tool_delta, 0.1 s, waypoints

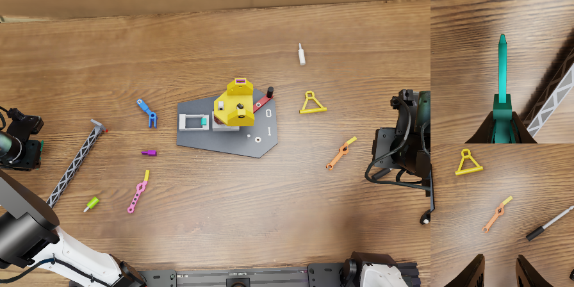R 302 662 225, 4 89 45, 100 1 -10, 26. L -467 818 237, -1 100 0, 100 1 -9, 12. Camera 900, -3 94 33, 100 4 0

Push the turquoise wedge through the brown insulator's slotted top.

R498498501500501497499 L499570478500501502488
